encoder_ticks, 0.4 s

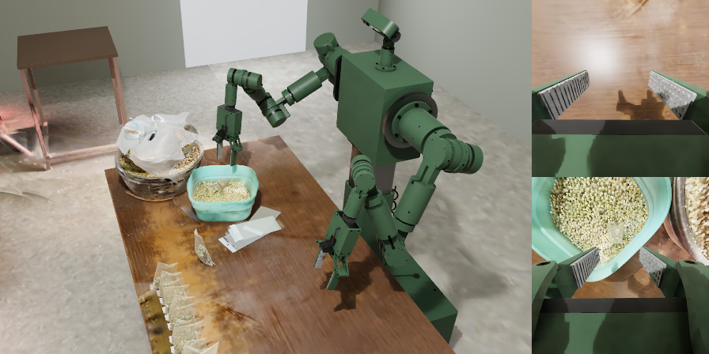R joints 152 -90 53 83 40 -123 -161, 485 -280 156, 13 6 -99, 49 -87 1, 63. L joints -110 -87 109 -138 -7 140 -23, 397 432 151, 29 0 -96, -2 -100 -1, 85. Camera 953 1475 1314, -28 -78 -56, -94 34 0
3782,1026,2655,2989,2502,649,217,63,792,1061,3290,478,1973,3642,1786,85

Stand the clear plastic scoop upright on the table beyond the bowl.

3884,1033,2507,2809,2640,795,167,60,792,1061,3290,478,1973,3642,1786,85
